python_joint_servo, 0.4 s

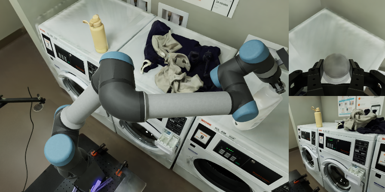R joints -230 -51 55 -139 -90 0, 687 -604 362, 45 -54 -71, -76 -65 1, 43. Camera -24 -442 1017, 45 32 -83, 58 -82 0
arm.servo_j([-4.010, -0.885, 0.953, -2.418, -1.570, -0.006])
arm.gripper.move(0.043)

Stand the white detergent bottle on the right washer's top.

arm.servo_j([-4.005, -0.855, 1.037, -2.540, -1.580, 0.003])
arm.gripper.move(0.025)
